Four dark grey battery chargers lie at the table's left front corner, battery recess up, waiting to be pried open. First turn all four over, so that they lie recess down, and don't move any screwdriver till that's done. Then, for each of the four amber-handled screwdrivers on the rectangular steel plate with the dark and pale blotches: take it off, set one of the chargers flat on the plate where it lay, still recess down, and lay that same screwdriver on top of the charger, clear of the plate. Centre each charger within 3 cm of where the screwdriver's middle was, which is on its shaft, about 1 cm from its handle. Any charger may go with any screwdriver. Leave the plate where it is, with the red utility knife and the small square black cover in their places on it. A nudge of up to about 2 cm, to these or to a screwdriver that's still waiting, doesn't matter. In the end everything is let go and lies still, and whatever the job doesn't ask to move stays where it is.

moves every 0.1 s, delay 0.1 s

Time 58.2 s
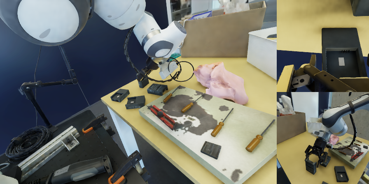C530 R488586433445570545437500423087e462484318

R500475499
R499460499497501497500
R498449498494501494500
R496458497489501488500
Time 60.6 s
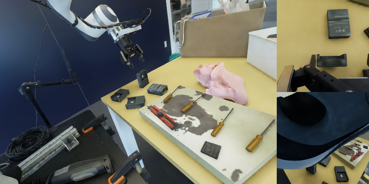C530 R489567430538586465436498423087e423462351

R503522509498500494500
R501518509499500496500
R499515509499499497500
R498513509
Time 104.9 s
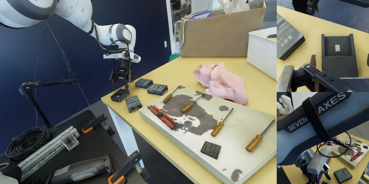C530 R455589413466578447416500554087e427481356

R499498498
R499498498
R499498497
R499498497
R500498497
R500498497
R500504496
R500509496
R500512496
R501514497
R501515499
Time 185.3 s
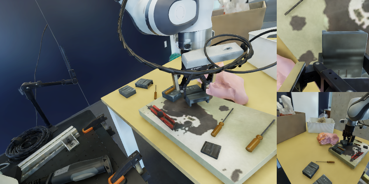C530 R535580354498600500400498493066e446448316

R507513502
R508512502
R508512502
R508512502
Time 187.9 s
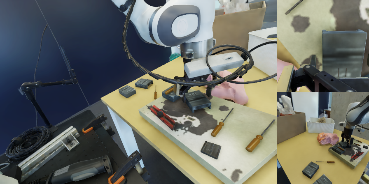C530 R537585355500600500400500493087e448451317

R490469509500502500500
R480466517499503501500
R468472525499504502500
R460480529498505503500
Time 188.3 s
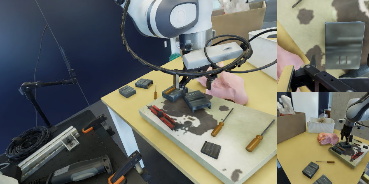C530 R537578360502600502400502496087e445449318

R457488529498505503500
R457493528498506503500
R459495526498506502500
R461495525498506502500
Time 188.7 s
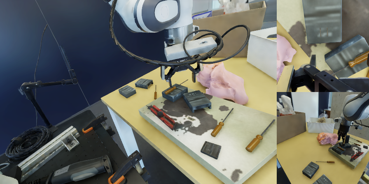C530 R527576373501600502400501501087e441446321

R462495526498506501500
R463495526498506501500
R464495527498505500500
R464496526498505500500
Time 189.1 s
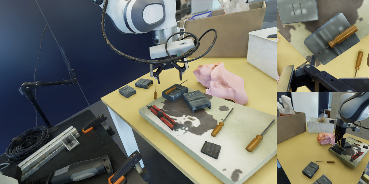C530 R518576382500600502400500506087e437445325

R465498526498505500500
R466500526498506500500
R469507523498505499500
R473514520498505499500
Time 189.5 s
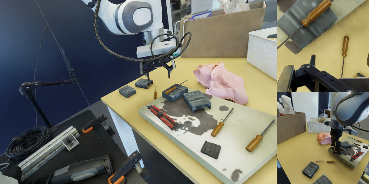C530 R507576395499600501401499512087e434445329

R483514512498503499500
R492521503498502499500
R499524497
R503525495
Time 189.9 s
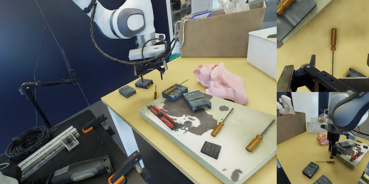C530 R502581399498600501401498514087e432447332

R503524495
R503519496
R504515497
R504512498
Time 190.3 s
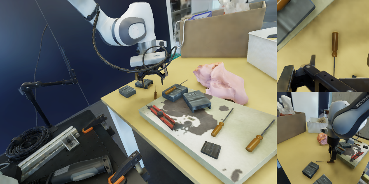C530 R501586398499600500401499515087e434449334

R504511499
R504512499
R504512499
R504511499
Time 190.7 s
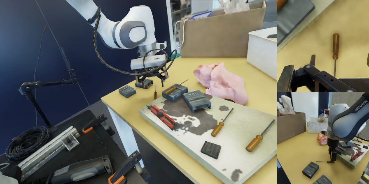C530 R502589398499600500401499515087e434451334

R504509499
R504506499
R504504500
R503503499
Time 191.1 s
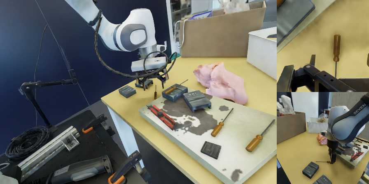C530 R502591398499600500401499515087e435452335

R503502499
R503503499
R502502499
R501502500
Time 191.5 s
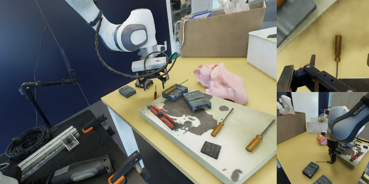C530 R502591397499600500401499515087e435452335

hold
hold
hold
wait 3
R500504499500499500460
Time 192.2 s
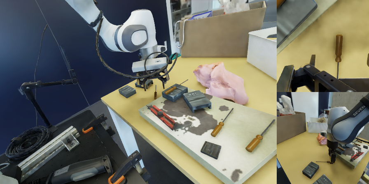C530 R502591398500600500401500515087e436453335

R500508500500499500460
R500511500500499500460
R500513500500499500462
R500511501500498500472
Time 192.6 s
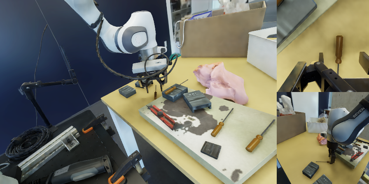C530 R502594397500600500401500515054e436454335

R501510501500498500482
R501509501500499500491
R501509501
R501507501
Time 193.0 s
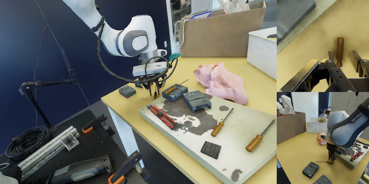C530 R502596398500600499401500514036e437456336

R501504501
R501502501
hold
hold
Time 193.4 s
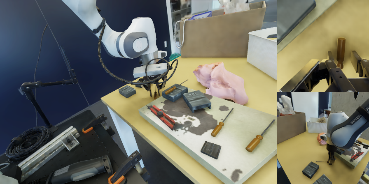C530 R502597398500600499401500514036e437456337

hold
R500501500501499500464
R500501500501499500464
R500501499500499500467
R500500499500499500477
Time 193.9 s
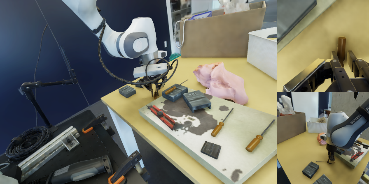C530 R502598398500600500401500514018e437457337

R500499499500499500486
R500499499500499500487
R500487499500499500487
R500476499
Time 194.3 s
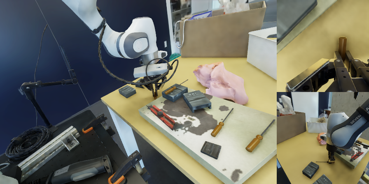C530 R502598398500600500401500514013e437456336

R499462499
R498449498
R495442495
R492439492
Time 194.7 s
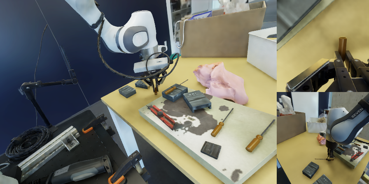C530 R505588400502600502401501513013e436452334

R496445481498501502490
R501452471498501502490
R508466459497502502490
R514476452497502502490
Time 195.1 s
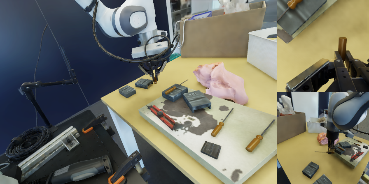C530 R507576399502600502401501513013e433446330

R517485449497502502490
R517490450498501502490
R517492452498501502490
R516492454498501502490
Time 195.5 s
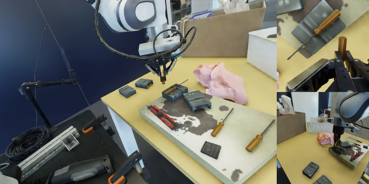C530 R515573386502600501401502515013e435443325

R516491456499502502490
R516491456499502502490
R516490457499502502490
R516491457499502503490
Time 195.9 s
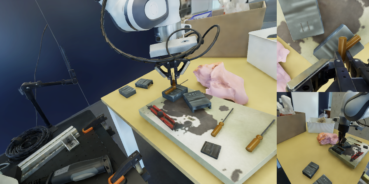C530 R524573373502600500401502517013e438443321

R516492458500502503490
R516492460500502503490
R510492473500501503490
R508495478500501503490
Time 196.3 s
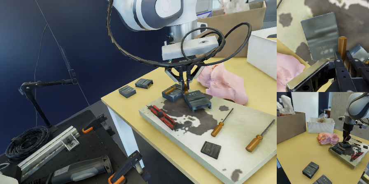C530 R532573359502600500402502518013e441443316

R507498483500501503490
R507501484500501503490
R505501488501502503490
R504505491501502503490
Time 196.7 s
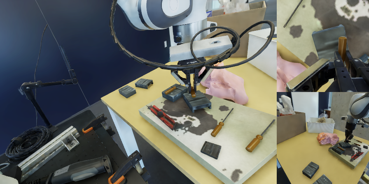C530 R535574353502600499402502519013e443444314

R503507494
R502509497
R502509498
R503507499
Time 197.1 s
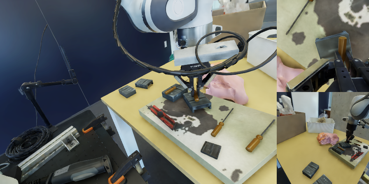C530 R535576351501600499402501519013e444445314

R503507501
R503507502
R502507503
R502505503
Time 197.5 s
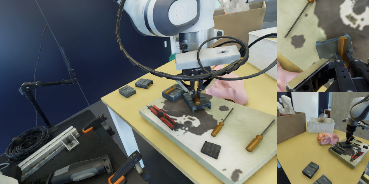C530 R536579350500600499402500519013e445446314

R502502503
R502500503
R502498503
R502499503
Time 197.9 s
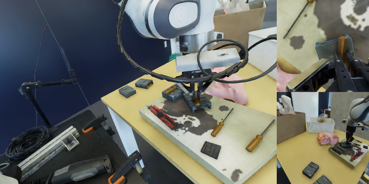C530 R536580350500600499402500519013e446447314

R502499503
R502499503
R502499501
hold
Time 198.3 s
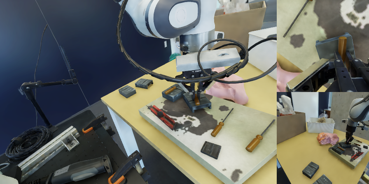C530 R536580351500600500402500520013e446447314

hold
hold
hold
hold
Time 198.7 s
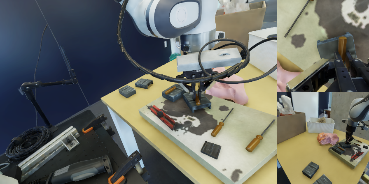C530 R536580351500600501402500520013e446447314

hold
R499500501499500500527
R499499501499500500527
R499499501499500500526
R499498500500500500517
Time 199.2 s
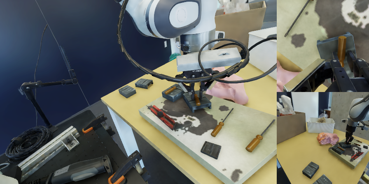C530 R536580351500600500402500520027e446447315

R500488497500501500508
R501478494500502500500
R504474483500508501500
R506472472500514501500
